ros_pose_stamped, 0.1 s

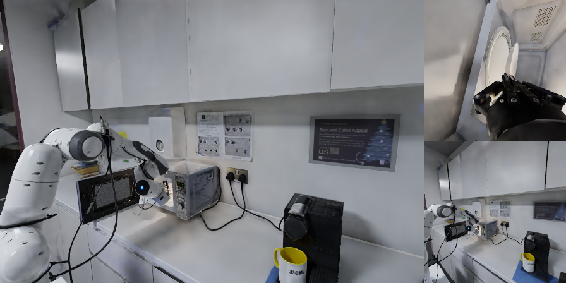R 700 161 98, 80 41 -44, 39 21 90, 7. Camera -96 -779 574, 80 59 -13, 59 -80 -2
pose: {position: {x: 0.6997, y: 0.1615, z: 0.0980}, orientation: {x: 0.439, y: 0.727, z: 0.450, w: 0.277}}
gripper: {position: 0.0068}

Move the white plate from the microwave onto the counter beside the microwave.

pose: {position: {x: 0.6998, y: 0.1613, z: 0.0964}, orientation: {x: 0.442, y: 0.725, z: 0.451, w: 0.274}}
gripper: {position: 0.0000}
